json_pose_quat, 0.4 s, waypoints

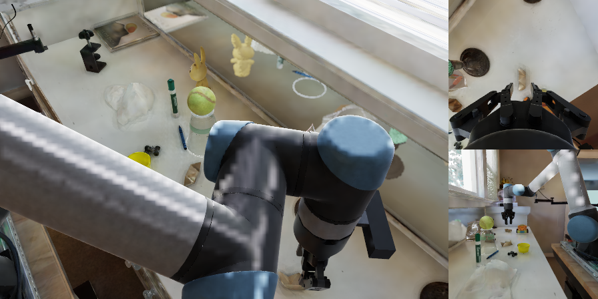R 487 -347 83, 0 1 -100, -64 -76 -1, 42. Camera 235 -464 629, 40 55 -74, 81 -59 0
{"arm": {"position": [0.487, -0.347, 0.083], "rotation": [0.004, -0.939, 0.343, 0.003], "gripper": 0.042}}

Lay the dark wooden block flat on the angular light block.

{"arm": {"position": [0.530, -0.248, 0.094], "rotation": [0.002, -0.969, 0.249, 0.000]}}
